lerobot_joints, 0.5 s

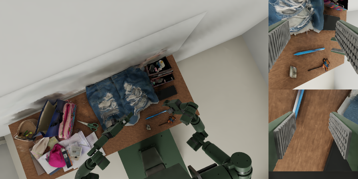R joints 127 -102 72 98 17 -125 106, 397 -246 65, 8 26 -96, 95 27 16, 43. L joints -120 -90 139 -116 -32 85 -74, 457 20 204, 26 -68 -69, -1 -71 70, 55. Camera 484 -30 1458, 9 -4 -100, -40 -92 0
{"right_j1.pos": 127.4, "right_j2.pos": -102.4, "right_j3.pos": 71.8, "right_j4.pos": 97.7, "right_j5.pos": 17.1, "right_j6.pos": -125.3, "right_j7.pos": 106.4, "right_grip.pos": 50, "left_j1.pos": -119.5, "left_j2.pos": -90.1, "left_j3.pos": 139.5, "left_j4.pos": -116.2, "left_j5.pos": -31.9, "left_j6.pos": 85.5, "left_j7.pos": -73.5, "left_grip.pos": 65}

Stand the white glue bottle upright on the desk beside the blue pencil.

{"right_j1.pos": 129.6, "right_j2.pos": -100.7, "right_j3.pos": 70.6, "right_j4.pos": 94.5, "right_j5.pos": 12.8, "right_j6.pos": -117.0, "right_j7.pos": 87.1, "right_grip.pos": 52, "left_j1.pos": -119.5, "left_j2.pos": -90.1, "left_j3.pos": 139.5, "left_j4.pos": -116.2, "left_j5.pos": -31.9, "left_j6.pos": 85.5, "left_j7.pos": -73.5, "left_grip.pos": 68}
